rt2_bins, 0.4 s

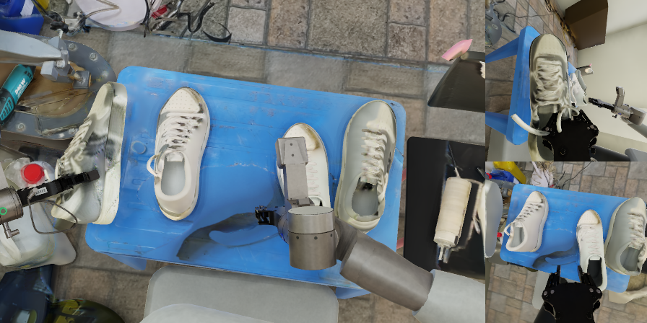R 310 -45 164, 29 20 -94, 19 -97 -15, 42. L 332 308 156, 50 -76 -42, 5 -45 89, 19. Camera 109 -7 1269, 25 3 -97, 12 -99 0

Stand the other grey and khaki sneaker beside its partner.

0 119 94 118 115 130 132 101 128 128 128 128 128 128 255
